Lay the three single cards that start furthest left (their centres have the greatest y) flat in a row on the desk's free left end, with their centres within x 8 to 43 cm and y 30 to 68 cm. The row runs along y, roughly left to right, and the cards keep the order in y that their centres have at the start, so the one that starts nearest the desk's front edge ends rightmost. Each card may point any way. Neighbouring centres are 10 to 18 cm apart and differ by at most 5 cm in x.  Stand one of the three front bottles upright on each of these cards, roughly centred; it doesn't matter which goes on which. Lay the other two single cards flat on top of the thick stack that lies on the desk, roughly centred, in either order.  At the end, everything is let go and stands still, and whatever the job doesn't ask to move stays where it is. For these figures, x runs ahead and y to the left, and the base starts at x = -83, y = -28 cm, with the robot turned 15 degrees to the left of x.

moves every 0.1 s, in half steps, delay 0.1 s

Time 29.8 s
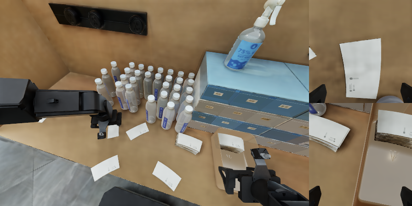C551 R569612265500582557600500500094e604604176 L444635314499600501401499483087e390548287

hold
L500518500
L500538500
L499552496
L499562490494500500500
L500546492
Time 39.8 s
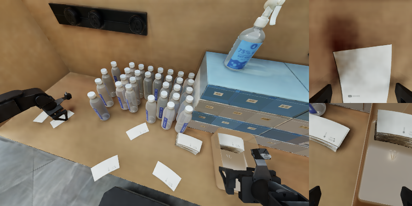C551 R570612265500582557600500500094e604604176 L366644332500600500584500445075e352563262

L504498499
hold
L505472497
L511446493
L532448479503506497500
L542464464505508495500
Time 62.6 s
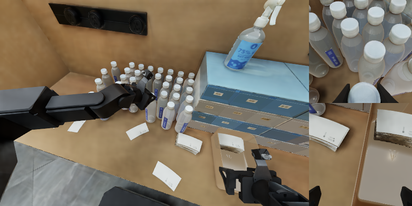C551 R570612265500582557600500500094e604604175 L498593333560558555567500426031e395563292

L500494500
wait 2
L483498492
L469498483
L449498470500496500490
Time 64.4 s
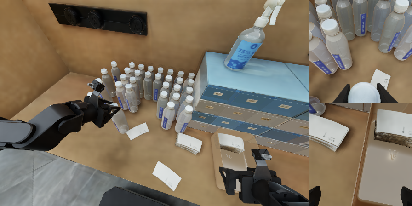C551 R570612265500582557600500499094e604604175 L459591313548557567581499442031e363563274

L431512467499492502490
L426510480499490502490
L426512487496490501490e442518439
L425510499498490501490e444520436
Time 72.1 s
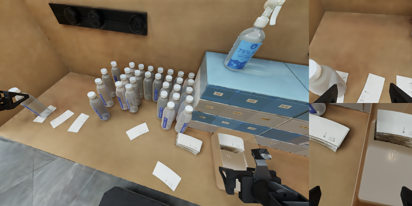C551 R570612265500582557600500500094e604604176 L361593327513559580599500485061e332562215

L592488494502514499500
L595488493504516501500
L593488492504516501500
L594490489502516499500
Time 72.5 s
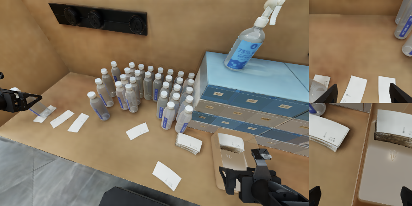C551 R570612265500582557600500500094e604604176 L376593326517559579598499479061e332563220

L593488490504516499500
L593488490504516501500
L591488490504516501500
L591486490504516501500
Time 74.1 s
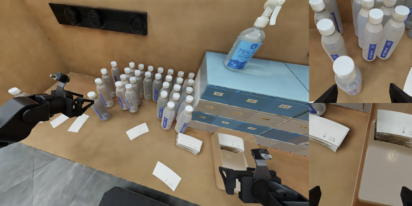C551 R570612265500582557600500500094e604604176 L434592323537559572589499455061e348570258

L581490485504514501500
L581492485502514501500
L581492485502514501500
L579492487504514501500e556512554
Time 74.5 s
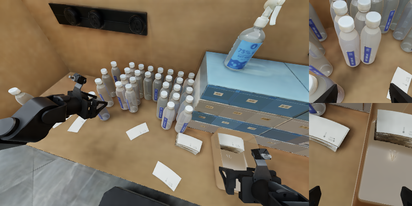C551 R570612265500582557600500500094e604604176 L448591321542559569586499449061e357571269

L577492488504512499500e557512551
L578494490501510498500
L574500491501512502500
L573500495501510502500
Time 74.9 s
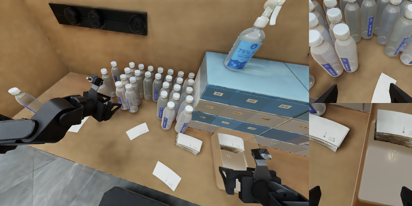C551 R570612265500582557600500500094e604604176 L464591318548559565581499441061e368572279

L568492500504508499500
L572490499504510499500
L570492498502508501500
L570490500502506501500
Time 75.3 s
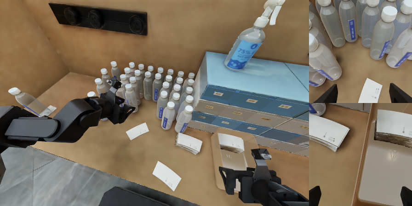C551 R570612265500582557600500500094e604604176 L477592317552559562577498437061e380573286

L572488499504508501500e566506530
L570492500504508499500e565510526
L572498498499508498500
L570502498500508500500
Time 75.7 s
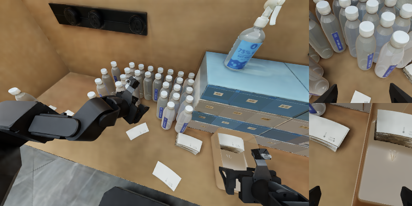C551 R570612265500582557600500500094e604604175 L491589317556557560574500432061e393573291

L566500499500508500500
L555502498501506502500
L544500501501504502500
L525500502
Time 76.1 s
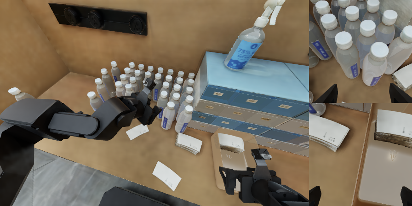C551 R570612265500582557600500500094e604604175 L503591316559558557570499429061e402573294

L521496503
L521496503502502499500
L527496499e524506504
L521496501
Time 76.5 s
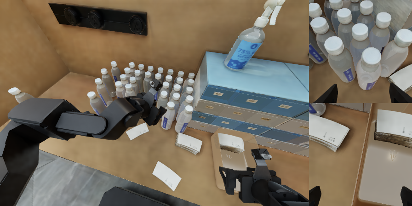C551 R570612265500582557600500500094e604604175 L507591316559558556569500428061e406574295

L519494501502502499500
L518494499
L517494502
L516494500502502499500
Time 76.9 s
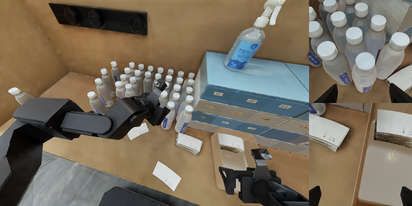C551 R570612265500582557600500500094e604604175 L510590315560558555568500427061e409574295

L511496501
L505496503
L502496501
L504496499
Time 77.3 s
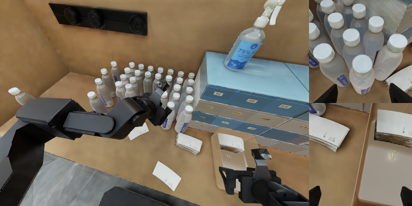C551 R570612265500582557600500500094e604604175 L511591315560558555568500426061e410574296

L504496499
L504496499
hold
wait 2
L509514510
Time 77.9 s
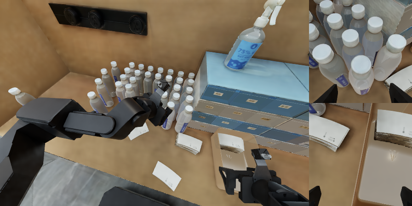C551 R570612265500582557600500500094e604604175 L511590315560558555568500426061e410574296

L517530518
L521542523
L519554524
L519542524
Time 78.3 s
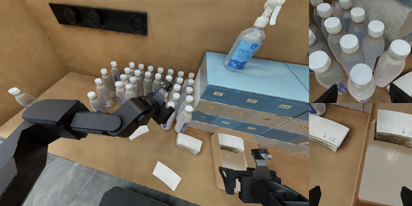C551 R570612265500582557600500500094e604604175 L515595319561556556567500426061e413577296

L519530524
L521518523
L520518522
L510516514496500501485
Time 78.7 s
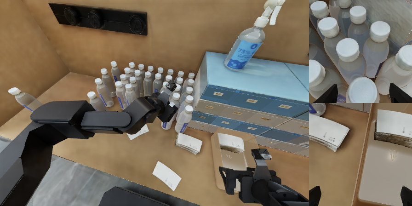C551 R570612265500582557600500500094e604604175 L520597324561556556567501426061e416579296

L501514504496500501485
L496510501498498501492
L496508499
L497510497
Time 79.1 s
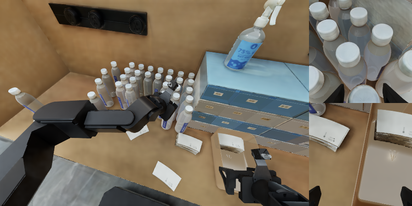C551 R570612265500582557600500500094e604604175 L520598325561556556568501426045e417579296

L499510496
L498508499498500501467
L498504499498500501467
L498502499500500500481
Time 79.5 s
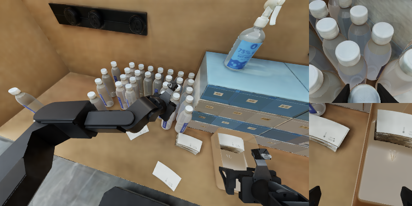C551 R570612265500582557600500500094e604604175 L520598324560557556568500426031e417579296

L499502498500500500481
L500502500498500501481
L500492500501500498490
L498480501
L500460500
L501440498500502500490e502474501
L502448499
L506452507507500494490
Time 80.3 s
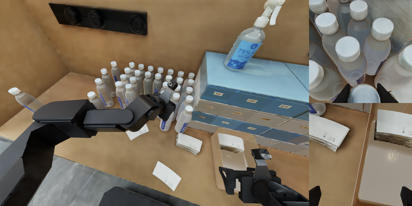C551 R570612265500582557600500500094e604604175 L519597323559561553567499426031e417578296

L505458505509500494490
L505458505509500494490
L505460505507500494490
L506460507507500496490
L505466503507500496490
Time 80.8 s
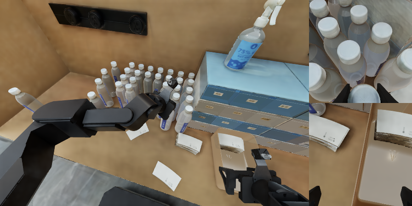C551 R570612265500582557600500500094e604604175 L519594324560559554567499426031e417578296

L504480501
L504498499
hold
hold
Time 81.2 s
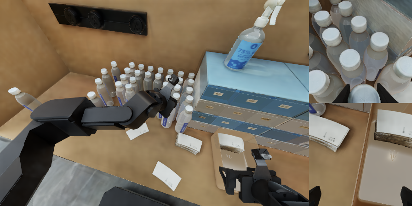C551 R570612265500582557600500500094e604604175 L520592324561557555567500426031e417577296

hold
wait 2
L483502492
L469502483
L450502468500500500490
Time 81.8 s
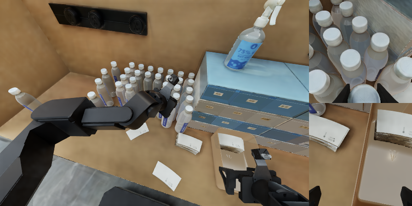C551 R570612265500582557600500500094e604604175 L519592323560557555568500426031e415576296

L432504462500496500490
L429506457
L433510451499502502490
L433510451
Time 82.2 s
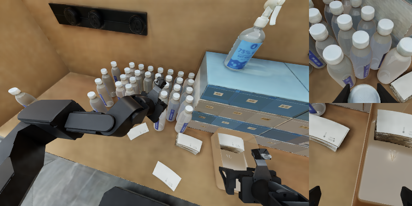C551 R570612265500582557600500500094e604604175 L506591317558557558571499429031e406576295

L432510454501500502490
L432512454e440518485
L433514451e437520482
L434512453
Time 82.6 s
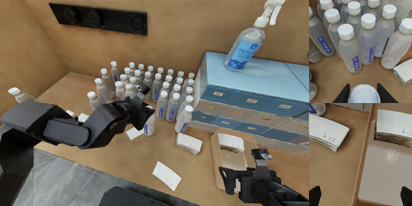C551 R570612265500582557600500500094e604604175 L494590310558557559571500430031e396577292

L430508456498504501490
L429504459
L429504457
L428510461
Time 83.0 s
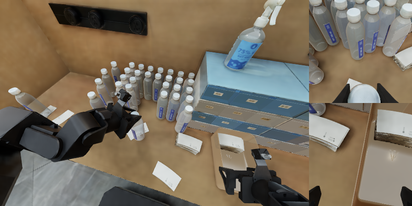C551 R570612265500582557600500500094e604604175 L481590304558556559571501430031e383578288

L425510468497500503490
L421510484496492501490
L421510492496490501490e432518454
L424508502498488501490e436520453
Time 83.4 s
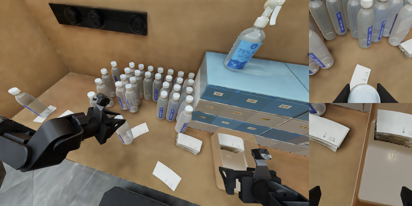C551 R570612265500582557600500500094e604604175 L467590301556557560574500432031e370579280

L424508512498484501490
L426508516499482502490
L426504516501482502490
L425508514498484501490
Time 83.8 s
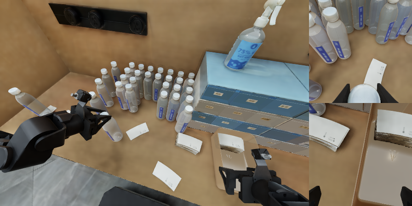C551 R570612265500582557600500500094e604604175 L453590306548556568582500443031e359580271

L424512512496484501490
L424512516497484503490
L424510518497486503490e451504439
L419506523496484501490e452502434
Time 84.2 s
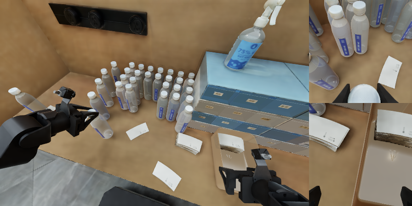C551 R570612265500582557600500500094e604604175 L440590308542556571586500449031e350579260

L416512528494484502490
L416512526495484503490
L415504529498484501490
L418508526496486501490
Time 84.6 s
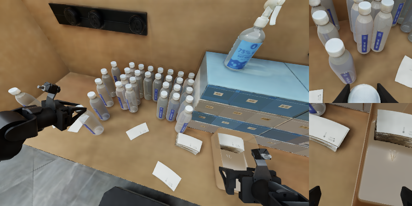C551 R570612265500582557600500500094e604604175 L427590313538556574589500455031e342577248

L412510527497484503490
L414508527496486501490
L412506526496486501490
L410506526497484503490
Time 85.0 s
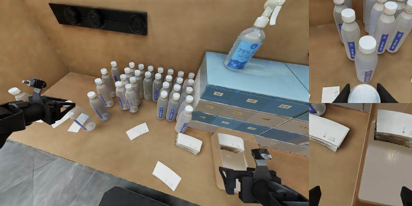C551 R570612265500582557600500500094e604604176 L413590318533556576592500460031e337571237

L412508526495484503490
L415506525496486501490
L414506525496486501490
L407508525494486502490
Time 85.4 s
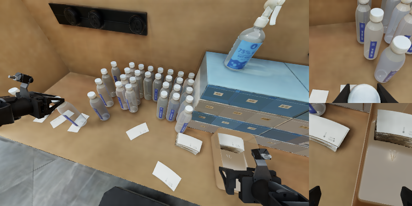C551 R570612265500582557600500500094e604604176 L400590323528556578594500466031e334565229

L409510524494486502490
L407512523494484502490
L411512522496484501490
L414512519496486501490
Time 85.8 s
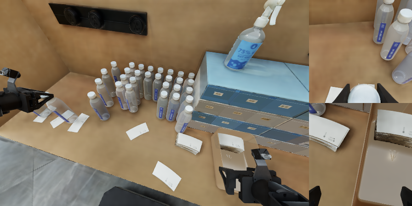C551 R570612265500582557600500500094e604604176 L386590328523556580596500472031e333561224

L420512517494490502490
L427512513494492502490
L431512512496492501490
L436514509496492499490
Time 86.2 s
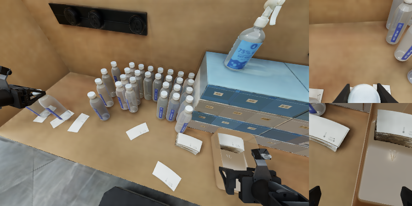C551 R570612265500582557600500500094e604604176 L376591331522556580596500473031e333560223

L444514507496492499490
L453512504496494501490
L463516500496496501490
L468520498496496501490
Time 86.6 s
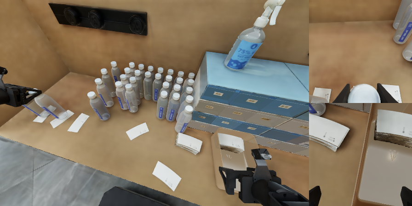C551 R570612265500582557600500500094e604604176 L370592334522556580597500474031e333559222

L470522496494494502490
L474516495496494501490
L480516495
L481520493
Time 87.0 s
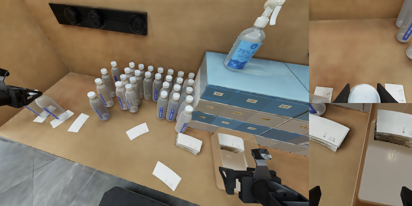C551 R570612265500582557600500500094e604604176 L369596334521557580597500475031e333559223

L481520493
L481514493
L481508493
L481506493
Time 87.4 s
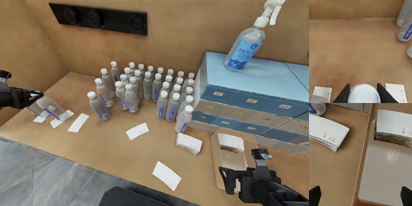C551 R570612265500582557600500500094e604604176 L369597334521557580597500475031e334558223

L481506493
L486502495
L493504498
hold
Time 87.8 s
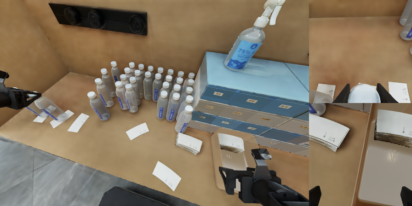C551 R570612265500582557600500500094e604604176 L367597333519557580597500476031e333558222

hold
hold
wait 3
L500502500
L500504500
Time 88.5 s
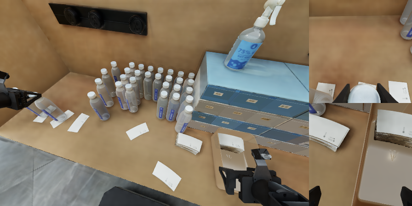C551 R570612265500582557600500500094e604604176 L366598333519558580597500477031e334558222

L500504500500500500531
L500502500500500500531
L501504498498500501524
L504506499498502501506
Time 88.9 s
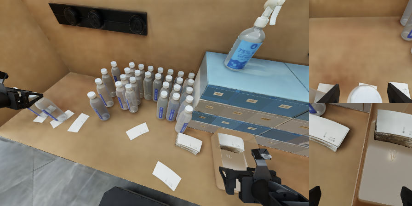C551 R570612265500582557600500500094e604604176 L366597333519557580597500477060e334557222

L506506500
L502506501
L502506501
L496488478
L492472455
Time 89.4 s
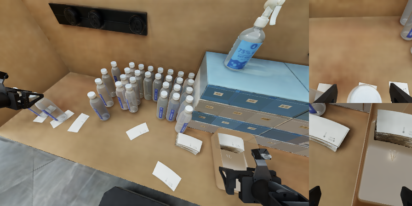C551 R570612265500582557600500500094e604604176 L366597333520557580597499477061e334556219

L505462441
L532468440499506502500
L571484456499514498500
L584494472501514498500
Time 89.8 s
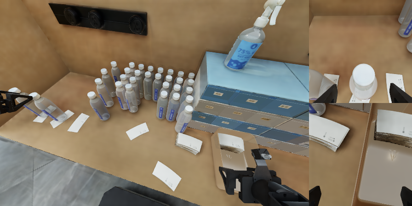C551 R570612265500582557600500500094e604604175 L367591323519558580597500477061e334551213

L589498476499514498500
L594494479502514499500
L603494483504516499500
L605498481502518499500
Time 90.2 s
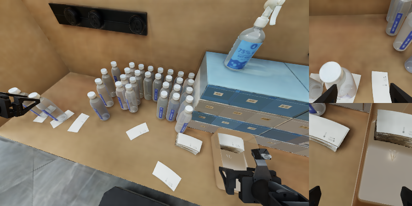C551 R570612265500582557600500500094e604604175 L380591320521559578597500474061e334552214

L600496480503518497500
L596492481506516498500
L594494479504514499500
L600494478503516497500
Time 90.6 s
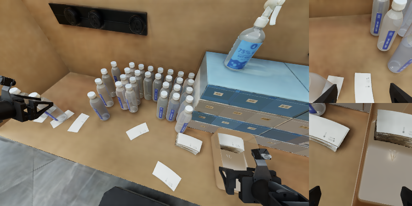C551 R570612265500582557600500500094e604604175 L394592317526558577595499469061e333559221

L598492478504518499500
L596492479504518499500
L594490479506516498500
L593490477505516497500
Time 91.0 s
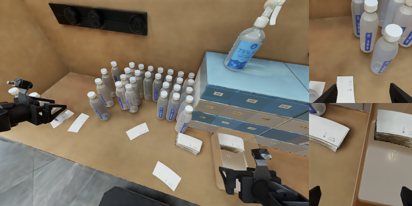C551 R570612265500582557600500500094e604604175 L408592315529559576593500464061e335567232

L595490475505516497500
L591490476506514498500e531562579
L595494475504516499500e540560582
L597494474503518495500
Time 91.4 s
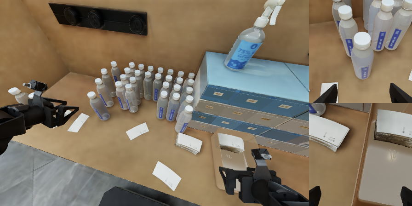C551 R570612265500582557600500500094e604604175 L423590313534556575591500459061e341577246

L591500476501516498500
L586492479504514499500
L589496478502516499500
L588496481504516499500
